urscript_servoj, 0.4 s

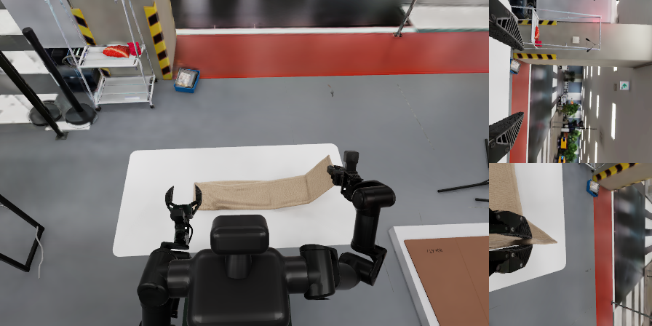R joints -14 -37 -29 -120 -62 89 -16, 516 -441 254, 77 -2 -64, -3 -100 -1, 9. L joints 27 9 -3 -125 6 -2 9, 465 229 227, 100 3 7, 3 -100 4, 95. Camera -180 4 1374, 54 -3 -84, -3 -100 2
servoj([-0.2458, -0.6461, -0.5037, -2.0905, -1.0743, 1.5487, -0.2859]) # right
rq_move(230) # right
servoj([0.4733, 0.1494, -0.0588, -2.1818, 0.1042, -0.0413, 0.1567]) # left
rq_move(0) # left

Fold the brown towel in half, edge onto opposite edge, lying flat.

servoj([-0.4245, -0.9963, -0.4900, -1.8357, -1.5894, 1.5381, -0.5537]) # right
rq_move(255) # right
